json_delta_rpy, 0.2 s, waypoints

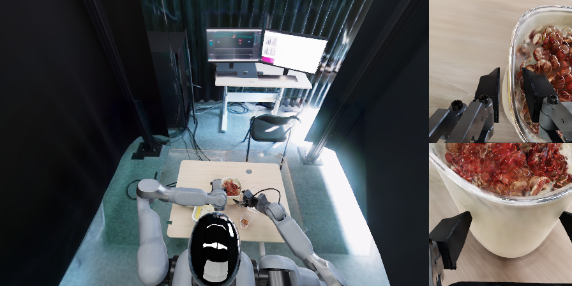R 503 -128 85, 56 66 -50, 77 -64 1, 82. L 532 -14 119, 66 -4 -75, 11 -98 15, 23. Camera -127 -5 1262, 68 3 -73, 5 -100 0

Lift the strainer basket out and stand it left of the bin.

{"right": {"rotation": {"roll": 0.1, "pitch": 0.0, "yaw": 0.0}, "grip": 0.83}, "left": {"position": {"x": 0.1, "y": -2.0, "z": 0.0}, "rotation": {"roll": 0.0, "pitch": -0.1, "yaw": -0.1}, "grip": 0.00}}
